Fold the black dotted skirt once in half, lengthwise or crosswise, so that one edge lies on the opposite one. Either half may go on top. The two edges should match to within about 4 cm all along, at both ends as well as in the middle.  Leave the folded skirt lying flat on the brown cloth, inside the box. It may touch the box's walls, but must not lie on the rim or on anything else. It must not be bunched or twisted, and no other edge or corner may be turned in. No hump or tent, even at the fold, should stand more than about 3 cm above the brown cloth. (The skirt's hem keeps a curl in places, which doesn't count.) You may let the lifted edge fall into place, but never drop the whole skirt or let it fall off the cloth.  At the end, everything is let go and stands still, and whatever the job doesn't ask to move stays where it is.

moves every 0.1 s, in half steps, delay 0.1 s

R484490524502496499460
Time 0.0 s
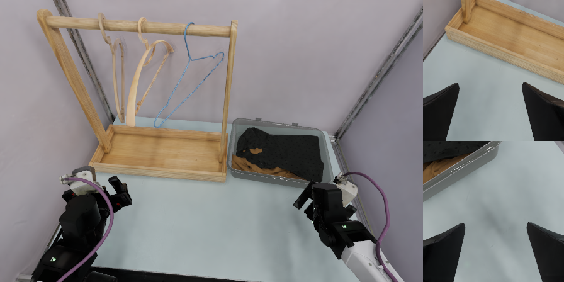C549 R589673331542564565579510439088 L425652336479528594595484526088

R468480549500492497460
R458470568502490496462
R451452587509490495489
R453444590515492495493
R458446589516494494500
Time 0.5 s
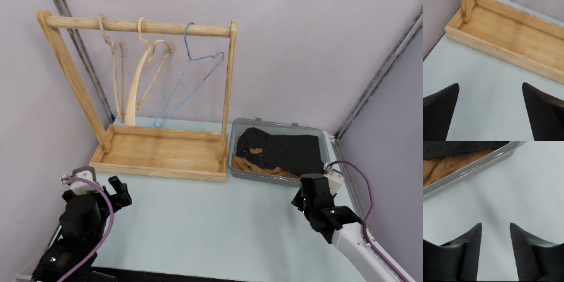C549 R582674338538566564583506445040 L425652336479528594595484526088

R456448593516494494500
R456448596518494493500
R454450597518492493500
R454454597518492493500
R454456597518490493500
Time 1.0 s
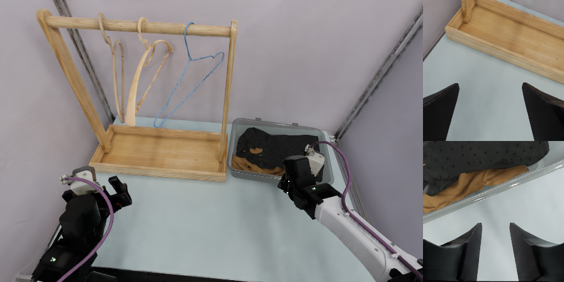C549 R572670354534565568587506451040 L425652336479528594595484526088

R454458597516490491500
R453462598516490491500
R451464600516490491500
R451468597516490491500
R451472597516488491500
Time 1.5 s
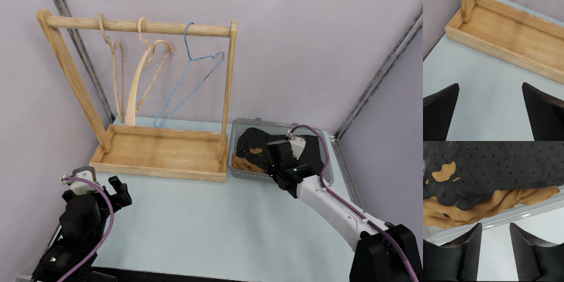C549 R562670370530563572591504459040 L425652336479528594595484526088

R451474597516488491500
R451476597518488493500
R448478597516488494500
R447482595516488494500
R444484595516488494500
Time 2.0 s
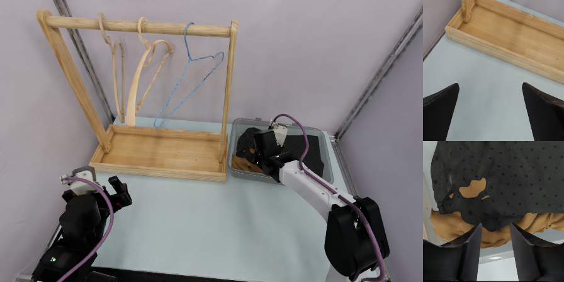C549 R554673383527560575594502465040 L425652336479528594595484526088

R443490593515486495500
R443494591515486495500
R447494585515486495500
R458486568513488497500
R461482559511488498500
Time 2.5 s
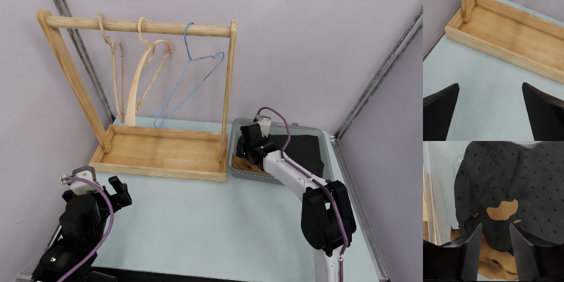C549 R545679398524558578596499472040 L425652336479528594595484526088

R465480554513490500500
R468480551513492500500
R468486543510492499500
R472488537510492499500
R473482533510492499500
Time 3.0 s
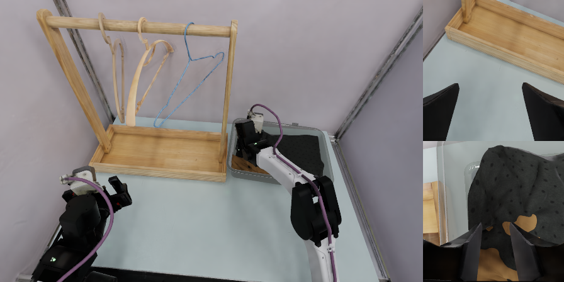C549 R542680405522557580597499475040 L425652336479528594595484526088

R476480531510494499500
R478478532511494501500
R478478532511494501500
R478480529510494499500
R480478525508494501500
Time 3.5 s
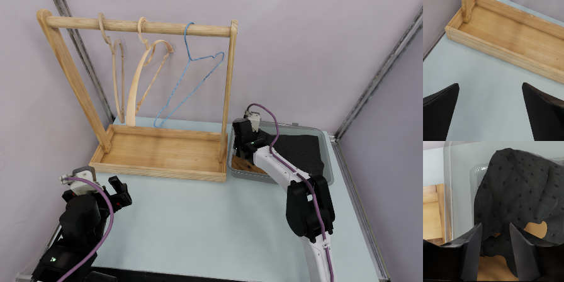C549 R540682408520556580597498477040 L425652336479528594595484526088

R481476521508496501500
R485474516508496501500
R488474513508496501500
R489478512507496499500
R489478512507496499500
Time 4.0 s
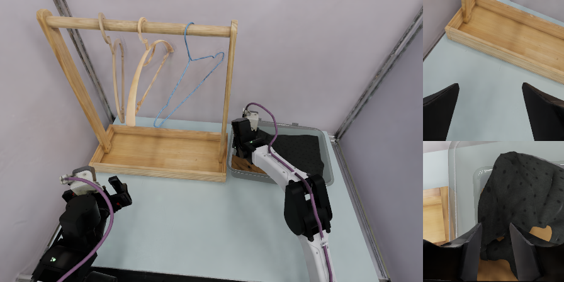C549 R539682409520555581597498477040 L425652336479528594595484526088

R489478512508498501500
R491480511507498502500
R494488508
R500494506
R501498504
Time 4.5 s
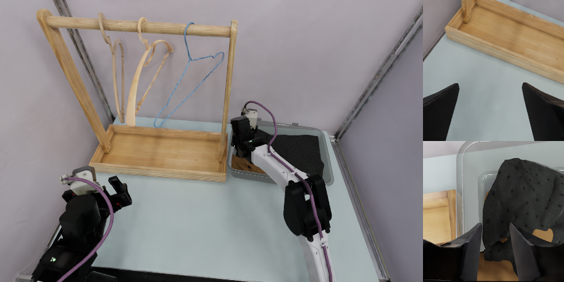C549 R537679410518553583598499479040 L425652336479528594595484526088

hold
hold
hold
R503504500
R503504500
hold
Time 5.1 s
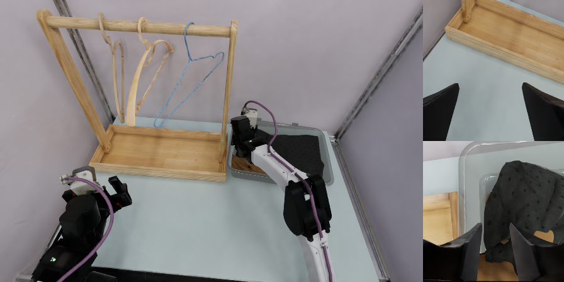C549 R537679411518553583598499479040 L425652336479528594595484526088

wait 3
R504508499
R509514498
R511520498
R510524494
R512530492
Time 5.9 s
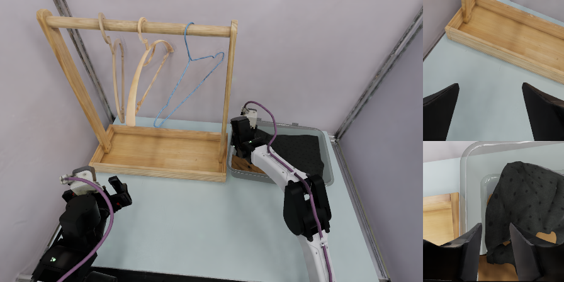C549 R536680411517552584598500480040 L425652336479528594595484526088

R510526494
R510526497
R512524495
R512522495497500497461
R510522494497500497461
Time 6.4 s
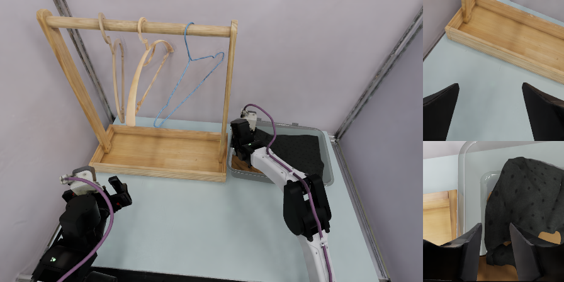C549 R536682411517552584598501480033 L425652336479528594595484526088

R510518494497500497474
R512518492
R512518492
R510514494
R509502498
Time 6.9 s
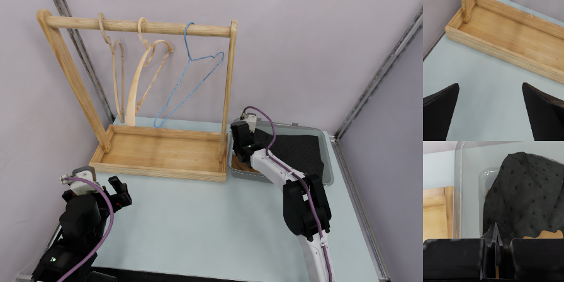C549 R537685410517552583598499480000 L425652336479528594595484526088

R507498499
R504498499
R504498499
R503498497
R503498497
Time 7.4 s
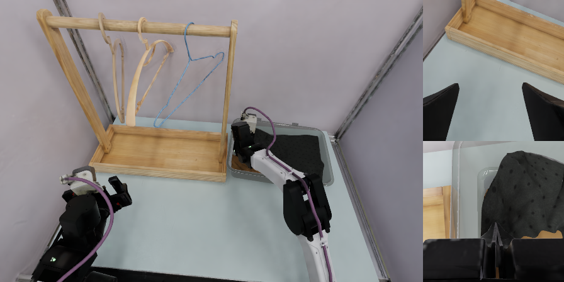C549 R537685410517552584598499480000 L425652336479528594595484526088

R503498497
R503496497
R503498497
R503498497
R503496497
R503498497
R503498497
R503498497
R503498497
R502496499
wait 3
R502488499
R502478499
R500472500
R498468501
R495466504501500502540
R492464506504500502540
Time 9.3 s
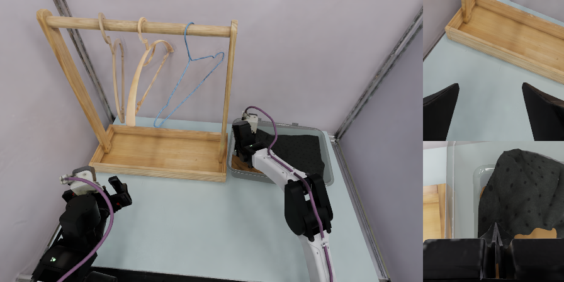C549 R539685409518554582598497480006 L425652336479528594595484526088

R491466508504500502539
R491470508505500503508
R489470509507500502500
R489468512508500503500
R489468512508500503500
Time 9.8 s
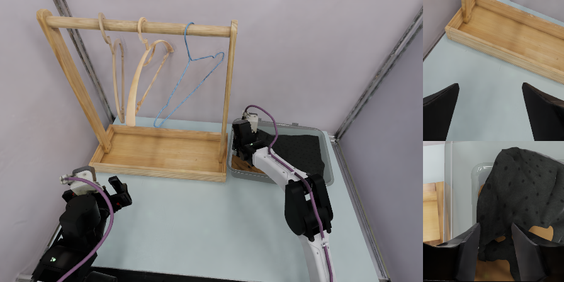C549 R539684408519556581598496480045 L425652336479528594595484526088

R488468513510500505500
R489474512510500505500
R491484508505500503500
R491490505
R491490505
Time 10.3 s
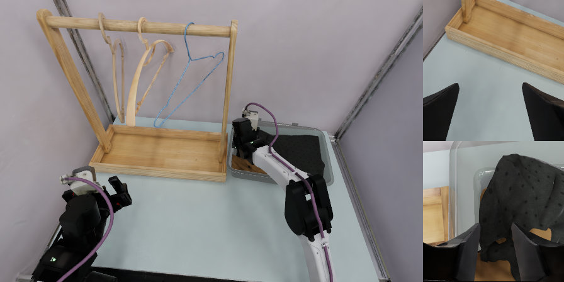C549 R539681410518554582598497480045 L425652336479528594595484526088

R494496502
hold
hold
R497506503504500502500
R495512504
R495518504
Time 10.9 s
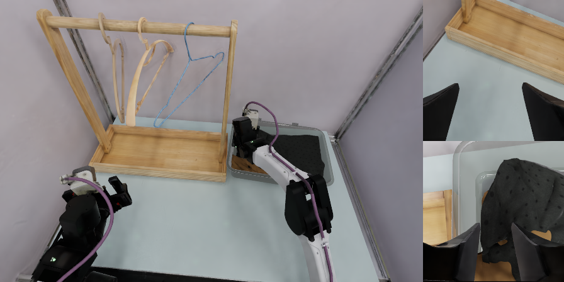C549 R538679411518552583598499480045 L425652336479528594595484526088

R499530498
R503540495
R503550492
R505548490
R503542492495500497460
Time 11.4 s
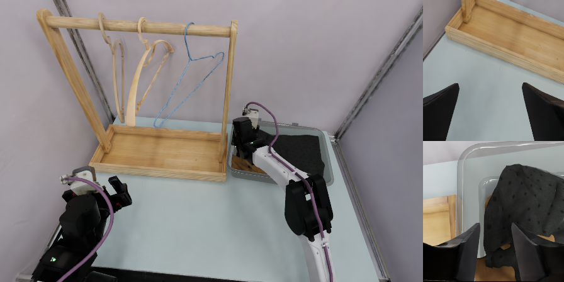C549 R538680412517550585598501480045 L425652336479528594595484526088

R503538492496500498460
R503538492495500497467
R505538490493500498500
R503534492493500498500
R503532492493500498500
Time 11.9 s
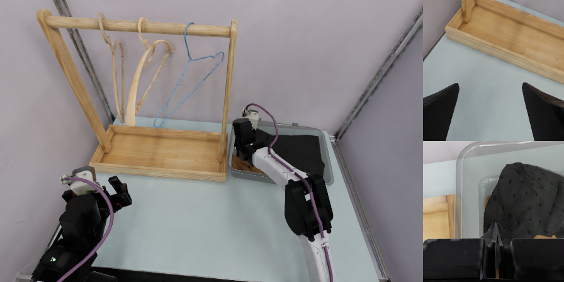C549 R538681412517550585598501480000 L425652336479528594595484526088

R502526493
R502520496
R502514499
R500512500
R500510500
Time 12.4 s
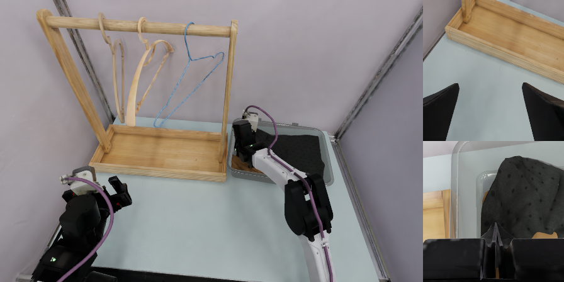C549 R538683411518551584598500480000 L425652336479528594595484526088

R499510498
R499510498
R497510500
R500510500
R500508500
R500506500
R497504500
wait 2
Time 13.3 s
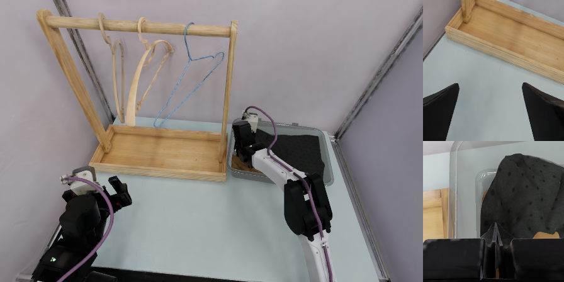C549 R538684411518552584598500480000 L425652336479528594595484526088

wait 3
R500488500
R500478500499500498500
R500474500499500498539
R498472501499500498539
R501478502499500498533
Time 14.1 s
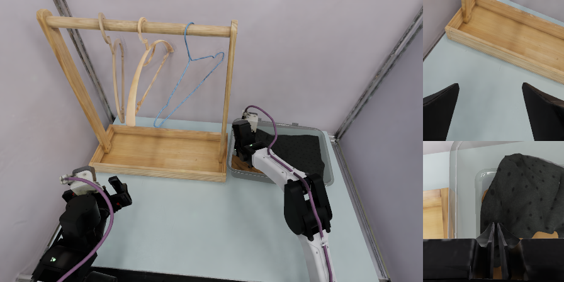C549 R538683411518553583598499480037 L425652336479528594595484526088

R500484500
R499496498
R499504498
R499510498
R499510498
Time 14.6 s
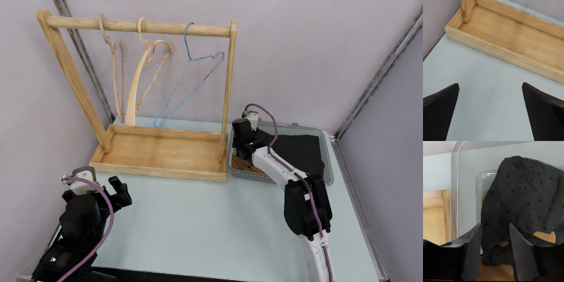C549 R538682411518553583598499480039 L425652336479528594595484526088

R499516498
R499520498
R499526498
R499522498
R497514500
R499514498
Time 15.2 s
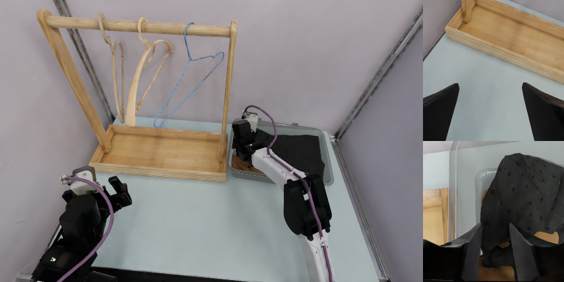C549 R538684411518553583598499480039 L425652336479528594595484526088

R499514496
R499514496
R499514496
R499514496
R500514494
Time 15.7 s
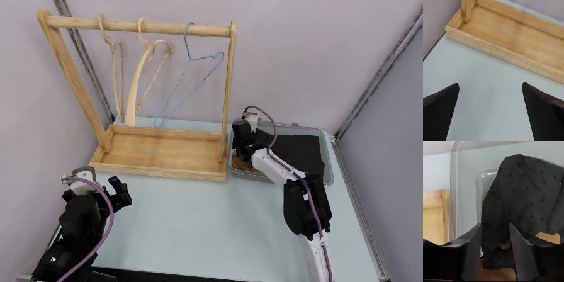C549 R538684411518552584598500479039 L425652336479528594595484526088

R500512494
R500512494
R500512494
R500512494
R500512494
R500512494
R500510494
R500510494
R500510494
R500510494
R500510494
R500510494
R500508494
R500508494
R500508494
R502508496
R502508496
R502508496
R502510493497498500461
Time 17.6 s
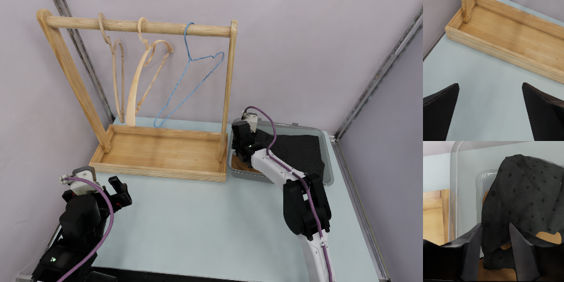C549 R538685411518551584598499479039 L425652336479528594595484526088

R503514492496498498461
R499512493496498501474
R499506496497498503493
R499504496497498503493
R499504496497498503493
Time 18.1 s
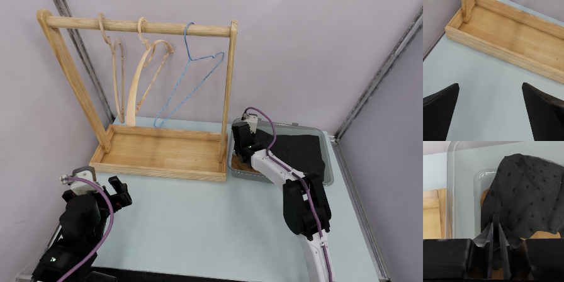C549 R539685411519551584598498478009 L425652336479528594595484526088

R499504496
R499504496
R499504496
R499504496
R479476500497496503493
R459446504498494504493
R479404503498494504493
R503366503502494506493
R539332503508496509493
R542338512516498510493
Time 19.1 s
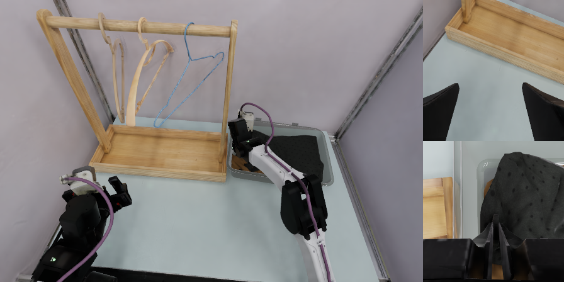C549 R536683407517562577598493483009 L425652336479528594595484526088

R534344521523502512493
R528352526530504511493
R514352532536502511493
R514354535538504510493
R514354535538504510493
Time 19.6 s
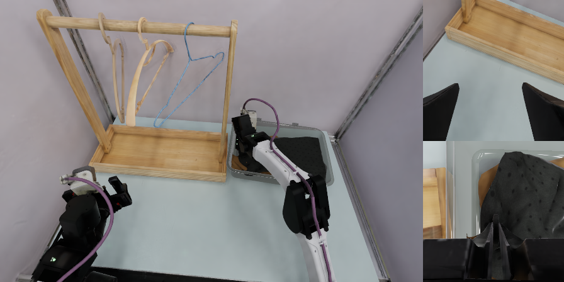C549 R538682405516566573599492485009 L425652336479528594595484526088

R514358535536504511493
R542336527532504510493
R567330517526502506493
R579338503517500504493
R584364491508496503493
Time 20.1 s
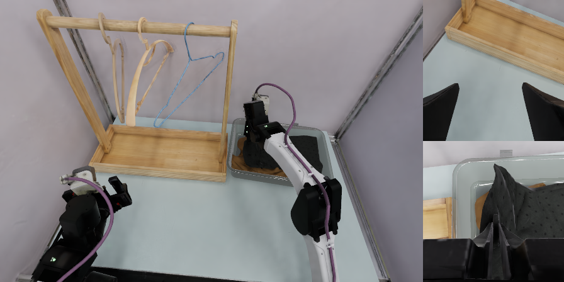C549 R549656410518555582598499479009 L425652336479528594595484526088

R581390484503494503493
R575432480497492503493
R570460480496490501493
R559474483496490501493
R556488486498490501493
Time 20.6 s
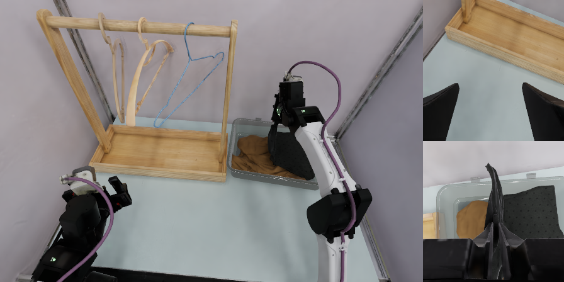C549 R568640407519554582598499478008 L425652336479528594595484526088

R558502487500490503493
R556514489500490503493
R556526497505490503493
R552534505510490502493
R545538509513490502493
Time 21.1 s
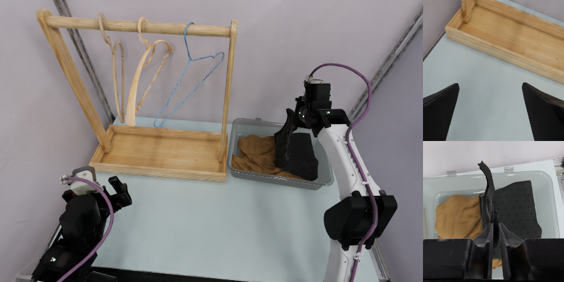C549 R584642401519558579598498478008 L425652336479528594595484526088

R523522517513490502493
R510524521513490502493
R501526523513492502493
R501536517511492504493
R506532516510494502493
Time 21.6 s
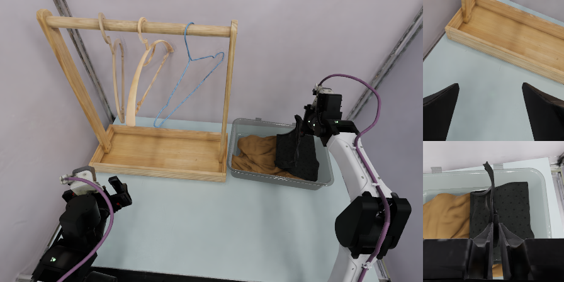C549 R591649400517557580598499480008 L425652336479528594595484526088

R506522516510494502493
R500512516511494504493
R496508514511494504493
R496508514511494504493
R497510515510494502493
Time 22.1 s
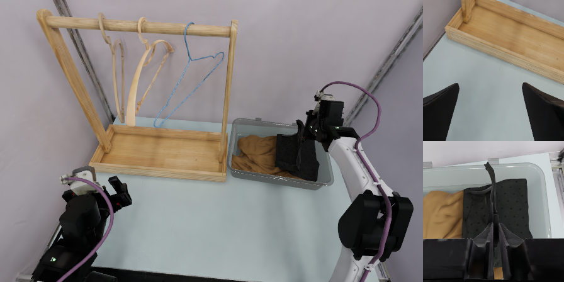C549 R595654400517558580598499480008 L425652336479528594595484526088

R497512515510494502493
R495510515510494502493
R492506515510494502493
R489500515510496502493
R486496515510496502493
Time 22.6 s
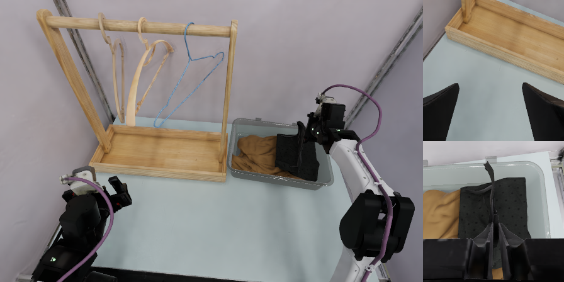C549 R596656399516558580598499480008 L425652336479528594595484526088

R486496515510496502493
R486498515510496502493
R488498513508496501493
R489496512507496502493
R491494511506498500493
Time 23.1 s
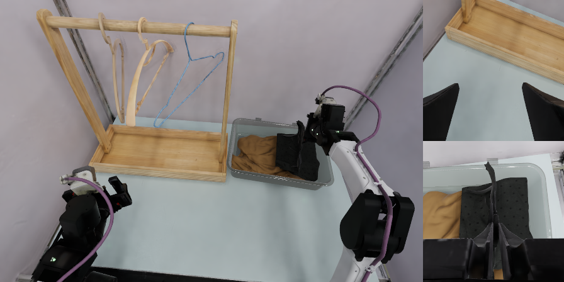C549 R596656400515556582598500481008 L425652336479528594595484526088

R495494507
R497498503
hold
hold
hold
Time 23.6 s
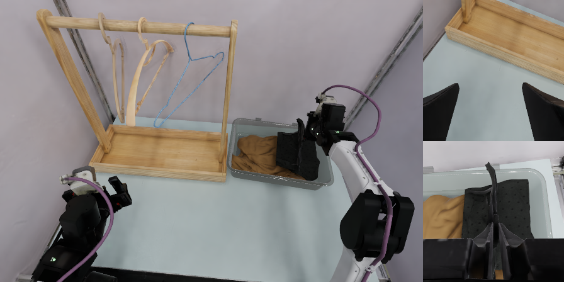C549 R596655401515554583598501482008 L425652336479528594595484526088

R499504498
R499504498
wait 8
R502504499
R502504499
R520526493
R538550489
R554570483502502499493
R562570486
R566558491506500498493
R559572495
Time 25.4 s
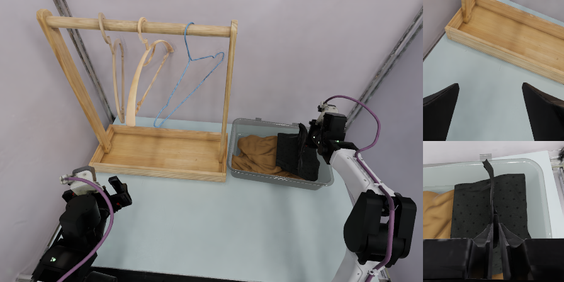C549 R603663398518552584598501479008 L425652336479528594595484526088

R540572497497494500493
R524570500496492501493
R515568505496490501493
R512570505494492502493
R512570505494492502493
